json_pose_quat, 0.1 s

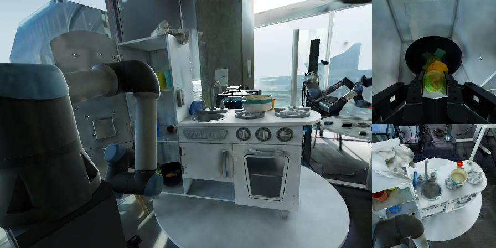R 481 276 228, 78 12 -61, 15 -99 0, 28. Camera -83 -371 646, 77 59 -24, 58 -81 -10
{"arm": {"position": [0.481, 0.276, 0.228], "rotation": [0.035, -0.896, -0.068, -0.438], "gripper": 0.028}}

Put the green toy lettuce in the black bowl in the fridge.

{"arm": {"position": [0.498, 0.283, 0.220], "rotation": [0.037, -0.884, -0.071, -0.460], "gripper": 0.000}}
